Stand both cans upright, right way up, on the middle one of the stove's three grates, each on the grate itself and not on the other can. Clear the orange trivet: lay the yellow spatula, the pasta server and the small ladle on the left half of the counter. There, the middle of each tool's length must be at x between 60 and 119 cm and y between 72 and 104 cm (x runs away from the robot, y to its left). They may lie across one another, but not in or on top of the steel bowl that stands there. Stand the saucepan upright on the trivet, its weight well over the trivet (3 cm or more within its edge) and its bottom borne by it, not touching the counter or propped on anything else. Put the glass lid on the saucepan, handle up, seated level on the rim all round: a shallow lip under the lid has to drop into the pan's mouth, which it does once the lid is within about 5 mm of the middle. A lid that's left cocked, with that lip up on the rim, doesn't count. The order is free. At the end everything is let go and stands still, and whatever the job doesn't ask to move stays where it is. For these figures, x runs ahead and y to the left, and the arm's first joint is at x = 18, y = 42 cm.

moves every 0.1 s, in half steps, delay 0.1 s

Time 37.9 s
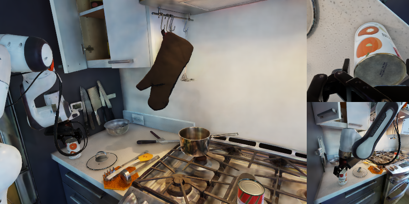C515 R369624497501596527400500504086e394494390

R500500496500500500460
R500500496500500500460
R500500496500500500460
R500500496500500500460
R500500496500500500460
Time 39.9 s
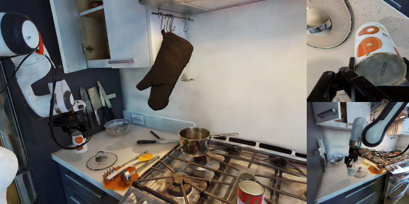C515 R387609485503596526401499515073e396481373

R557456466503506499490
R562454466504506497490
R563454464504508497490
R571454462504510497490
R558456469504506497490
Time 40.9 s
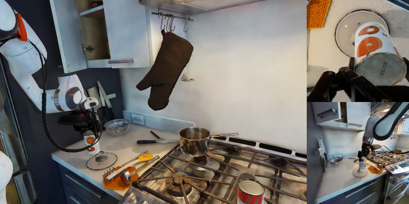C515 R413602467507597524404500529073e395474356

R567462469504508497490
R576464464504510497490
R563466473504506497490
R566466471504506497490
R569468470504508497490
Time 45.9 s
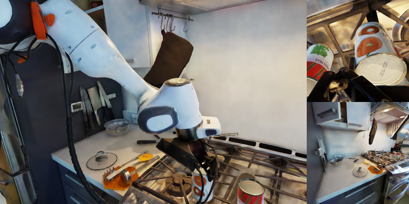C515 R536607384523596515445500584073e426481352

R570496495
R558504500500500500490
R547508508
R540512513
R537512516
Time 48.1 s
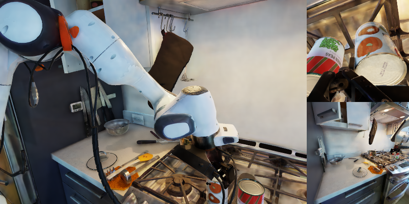C515 R546613383524596514446500584073e435487356

R494496499
R494496499
R494496499
R494496499
R494496499
R494496499
R494496499
R494496499
R494498499
R494498499
R494500499
R494500499
R494500499
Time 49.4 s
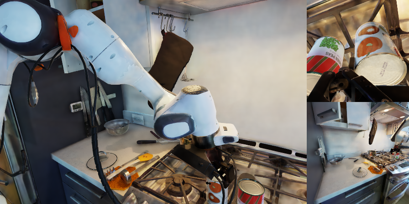C515 R545613383523596515446500584073e434487356

hold
hold
hold
hold
hold
R502502501500500500515
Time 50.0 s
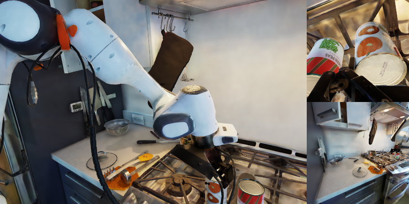C515 R545613382523596515446500584073e434487356

R502502501500500500515
R502502501500500500515
R500504500500500500509
R498510499
R497516496
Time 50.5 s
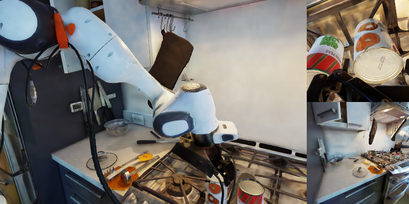C515 R545611383524596515446500584088e433486355

R497516496
R499514497
R503512499
R504508500
R504504500
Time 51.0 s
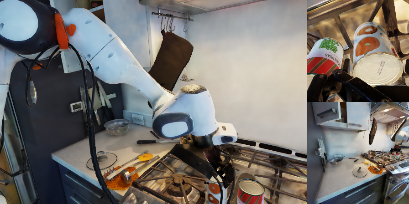C515 R544613382523596515446500584088e434486355

R506476501
R508448502
R489420517498498499460
R469398531497496501460
R445420548499498502460
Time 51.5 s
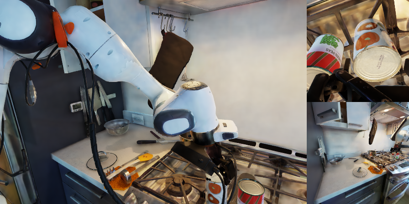C515 R545608383523596515445500583080e432485355

R426450563498498504460
R414486564498498504470
R427502544496500503479
R428508540496500503489
R432506542497500501500
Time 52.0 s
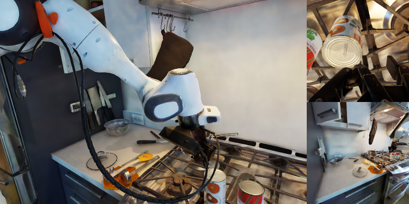C515 R534602396520597515440499580035e424481354

R427504553498498499500
R440498544
R438500547499500497500
R437502549499500497500
R432506555497500496500
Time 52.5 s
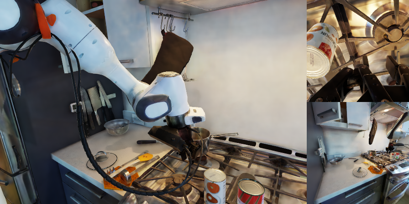C515 R524605404517597515438499578035e422480356

R445502544
R441506546500500496500
R440508548500498496500
R433512554
R445508542
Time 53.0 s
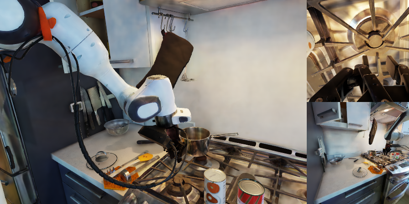C515 R513609414515598514435499576035e419480358

R444510546500500496500
R443514547500498496500
R437520554499498497500
R451516545
R452522547500500496500
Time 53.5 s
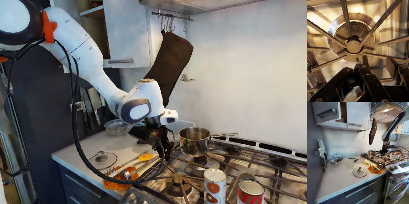C515 R501613425513598513432499573035e417480361

R453528550500500496500
R445536555500498496500
R457530546
R455532549500500496500
R454534551499500497500
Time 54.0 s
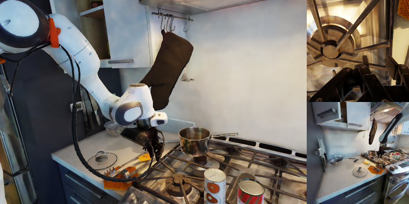C515 R491618434512598513429499571035e416482365

R448538559
R460530549500500496500
R463530551
R469528549500500496500
R471526548
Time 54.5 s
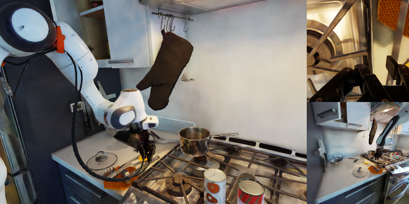C515 R481624441511599512427500569035e416484370

R476522548502500496500
R481518542
R488516537
R493512532
R494510530502502496500
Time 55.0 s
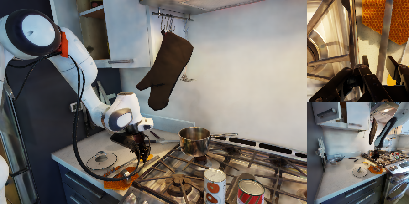C515 R476628446510599512426499567035e416486373

R495508529
R493508528
R493508528
R495508524503504495500
R498504521503504495500
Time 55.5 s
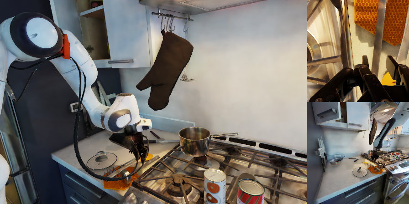C515 R473629449509599512425499566035e416487375

R502502519503504495500
R505500516501504494500
R506500514501504494500
R506500514502504496500
R505500512
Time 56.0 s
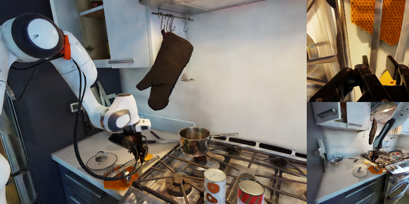C515 R473630451510599512426499567035e416487376

R506500505
R505500503
hold
hold
hold
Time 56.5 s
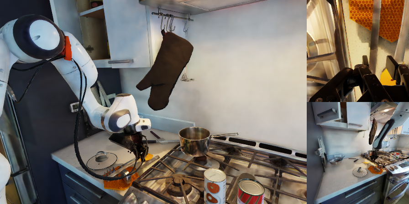C515 R474630452511599513426500568035e416488377

hold
R503512504
R504526509
R508540511
R507546513
R505542512
R504536511
R502530510
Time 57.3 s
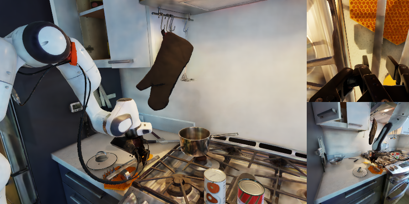C515 R475637452512599512426501568035e418492381

R502524510
R500518509
R500516509
R499516506
R499514506
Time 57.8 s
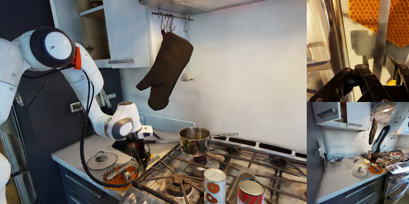C515 R476640453513599512426501567035e419494383

R499514506
R500510504
R498506504
R498504504
R498502504
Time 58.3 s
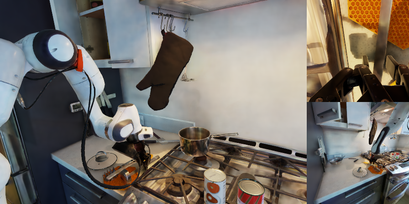C515 R476642454513599512426502567035e420495384

R498500504
hold
hold
hold
hold
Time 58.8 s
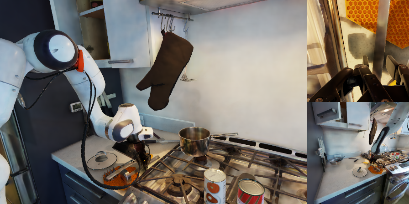C515 R476642454512599513427500568035e420496384

hold
hold
hold
R500500500499498497465
R500500500499498497465
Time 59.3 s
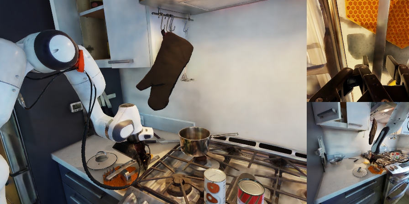C515 R476642454511599513426500568032e421496384

R498500499498500499468
R499500497498500499478
R499500497498500499486
R499500497498500499486
R499500497498500499486
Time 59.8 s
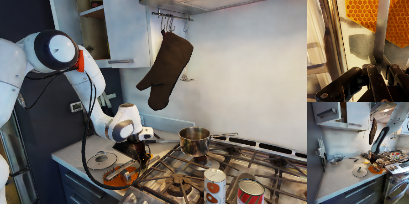C515 R476642454511598513426500568015e421496384

hold
hold
hold
hold
R499476497
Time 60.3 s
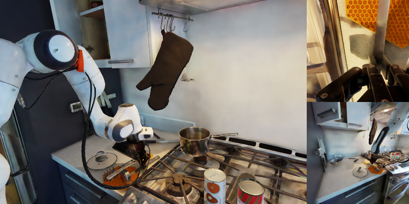C515 R476642454512598513426500567015e419495383

R499452497
R496410500
R487372503
R460374513
R435394523501506503490
R415422527499508502490
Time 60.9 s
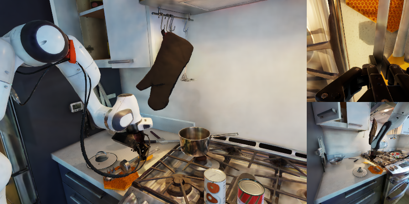C515 R475629458513598513426501567015e416490380

R403454528499508502490
R403472528496508503490
R408480528496508503490
R435482514497508501490
R439480519497508501490
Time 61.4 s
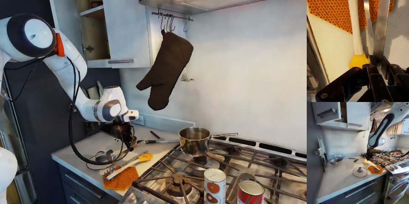C515 R457622467513598513428500569015e407486378

R437476522497508501490
R428474531497508501490
R443474525499506502490
R440474530500508500490
R437476531498508499490
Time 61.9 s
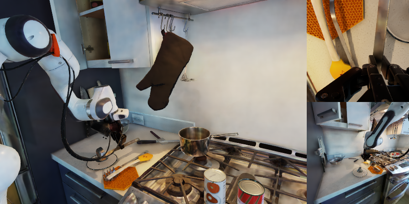C515 R445621473513598514430499571015e403486379

R429474538498508499490
R445478530497508501490
R443482534497508501490
R443486538496508500490
R435490546496508498490
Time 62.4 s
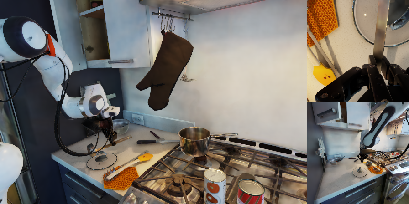C515 R433619480513598513432499574015e399486380

R449494539496506498490
R446504545498508499490
R448512550498508499490
R442518558496508498490
R455514549496508498490
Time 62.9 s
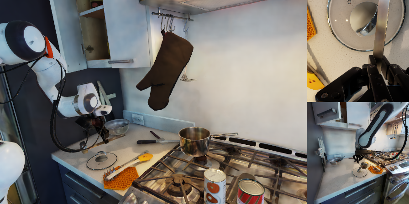C515 R422619487514598513434499575015e395488383

R455522554496508498490
R455530558498508499490
R452538565498508499490
R462532553496506500490
R462538557496506500490
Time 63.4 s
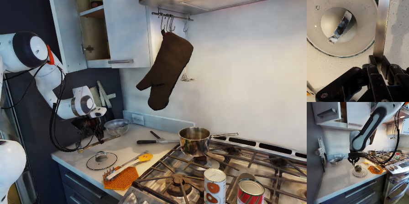C515 R412624496515598513437499577015e391495391

R462540562497508501490
R460544567497508501490
R467536553497506501490
R469536549497506501490
R474532543497506501490
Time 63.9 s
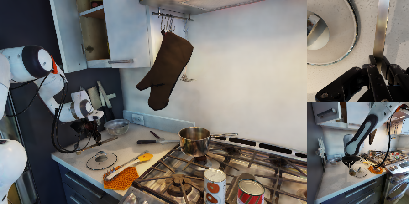C515 R405632506516598513438500578015e388504399

R476528539497508501490
R479522532497506501490
R485522521496506503490
R490522515496506503490
R494520508498506504490
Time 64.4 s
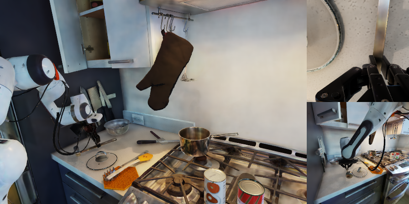C515 R402637510516598512439500579015e387510403

R495520506498504504490
R495514506
R494512508
R494510508
R494510508
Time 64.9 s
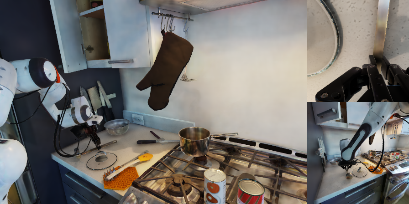C515 R402640511517598511439501579015e387512404

R494512508
R494508508500504504490
R494504508500504504490
R494502508500504504490
R494500508500504504490
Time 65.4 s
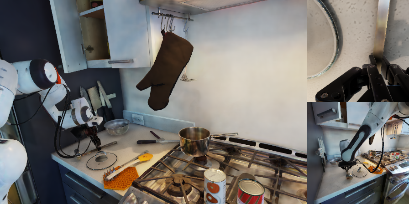C515 R402642511517598511439502579015e386513405

R495498506500504504490
R495498506500504504490
R496500504500504504490
R496500503
hold
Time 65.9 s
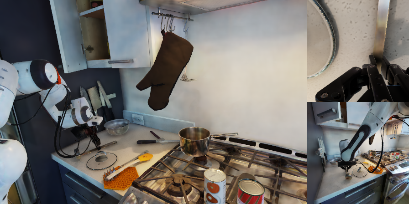C515 R401642512516598512440500580015e387514405

hold
hold
hold
R499500497500500500514
R499500497500500500514
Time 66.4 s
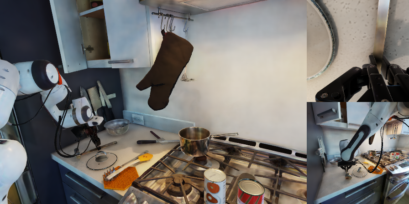C515 R402642512515598511440500580015e387514405

R499500497500500500514
R499500497500500500506
hold
hold
hold
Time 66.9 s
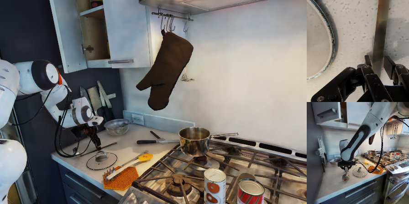C515 R402642512515598511440500580028e387514405

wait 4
R496476496
R493452492
R518430469500496500505
R542414443498492499505
R565426423498488499500
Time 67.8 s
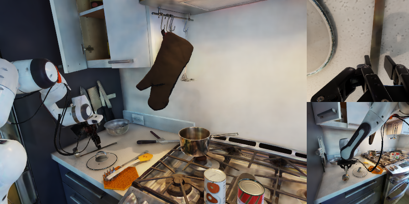C515 R402638512515598512441499580031e388511404

R581440411498486499500
R586456409498484499500
R564470429500486500500
R557476435503484499500
R555478438503484499500
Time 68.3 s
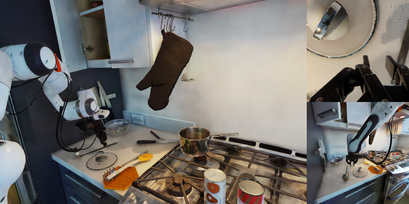C515 R416629500514599510437501578033e393500396

R563476433504482500500
R552478445504484500500
R557478444504484500500
R558480442504484500500
R563480437504482500500
